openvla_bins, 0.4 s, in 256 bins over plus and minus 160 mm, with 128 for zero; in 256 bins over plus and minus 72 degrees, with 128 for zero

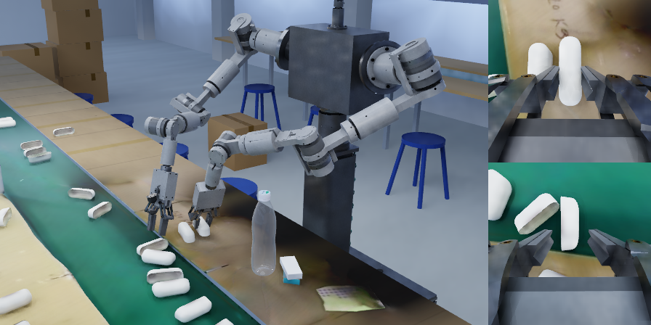R -295 229 1938, -16 99 4, -66 -14 74, 56. L -146 212 2000, -19 67 71, 93 -11 35, 30. Camera 926, 0 -94 -34

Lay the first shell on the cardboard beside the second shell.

128 158 133 129 128 128 157 129 138 131 128 128 128 88
